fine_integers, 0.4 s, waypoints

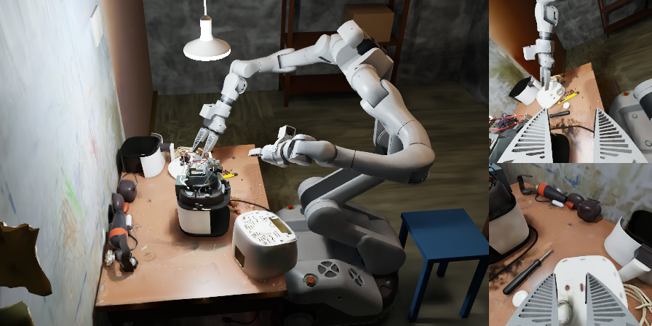R 583 -145 121, 51 36 -78, 60 -80 2, 52. L 353 137 265, 27 -77 -58, -91 1 -42, 83. Camera 583 1626 1269, -9 -82 -56, -99 11 0
58325,-14471,12050,-26451,-9029,-9428,5238,35332,13695,26462,15969,-19865,12329,8336

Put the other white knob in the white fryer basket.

48039,-8435,6981,-22999,-14584,-7120,5378,35331,13696,26457,15966,-19861,12306,8500
